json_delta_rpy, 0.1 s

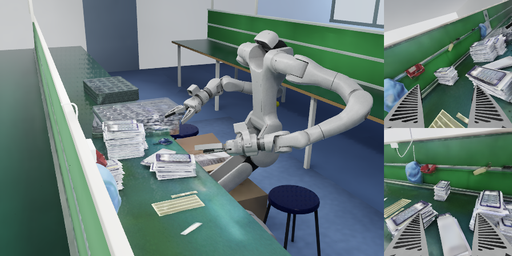R 384 -226 208, 85 38 -36, 40 -91 -1, 119. L 399 209 214, 83 -53 -20, -55 -68 -48, 119. Camera 945 1632 867, -31 -89 -34, -94 33 0

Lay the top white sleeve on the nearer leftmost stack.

{"right": {"position": {"x": 5.1, "y": 4.8, "z": -5.8}, "rotation": {"roll": 2.1, "pitch": 3.3, "yaw": 2.6}}, "left": {"position": {"x": 3.0, "y": -6.9, "z": -0.8}, "rotation": {"roll": 4.2, "pitch": -4.6, "yaw": -6.2}}}
